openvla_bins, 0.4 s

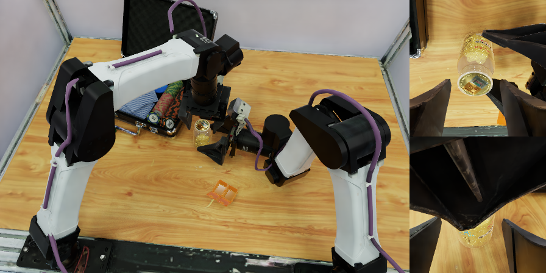R 6 1 801, -94 -27 22, 35 -76 54, 73. L -6 -31 763, 2 37 93, 98 17 -9, 61. Camera 719, 0 -55 -84

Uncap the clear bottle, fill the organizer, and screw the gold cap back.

127 127 128 129 129 129 211 128 129 128 128 128 128 176
